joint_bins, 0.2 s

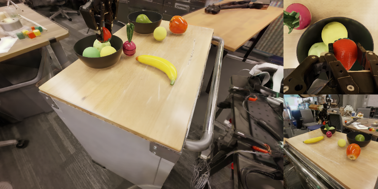R joints 5 24 3 -95 -1 126 10, 688 96 109, 10 1 -99, 4 100 1, 40. Camera 407 443 300, 27 -62 -73, -91 -40 0

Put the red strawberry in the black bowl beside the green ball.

127 142 128 150 128 120 127 0
